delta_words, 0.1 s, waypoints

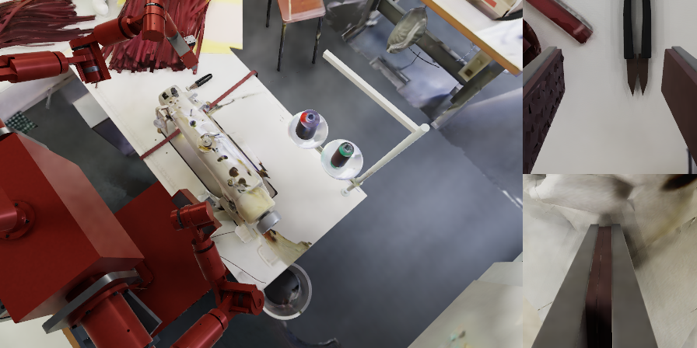R -184 1133 174, 9 97 25, 70 11 -70, 0. L -251 1027 678, 10 99 10, 56 3 -83, 41. Camera 1153, 0 97 25, 100 0 0

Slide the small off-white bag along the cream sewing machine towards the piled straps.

R left 74 up 1 away 84 ccw 1 tipleft 6 L right 2 up 2 away 1 tipaway 0 open 1
